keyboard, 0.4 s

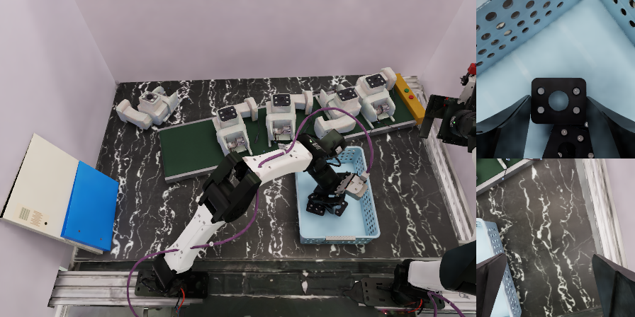R 471 705 491, 19 72 67, 96 0 -28, 89. L 245 926 406, 60 66 -45, -60 0 -80, 53. Camera 968, -4 85 52, 100 5 0

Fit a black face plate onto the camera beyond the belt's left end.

L> a31 r52 w17 q5 x7
